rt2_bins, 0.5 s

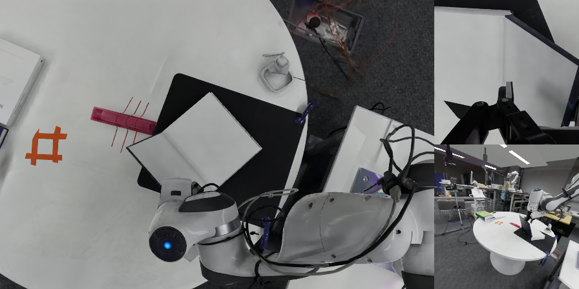R 534 147 209, 8 -25 -96, 42 89 -20, 50. Camera 469 117 1360, 3 -11 -99, -92 -39 1

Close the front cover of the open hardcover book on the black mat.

0 100 50 115 226 134 137 108
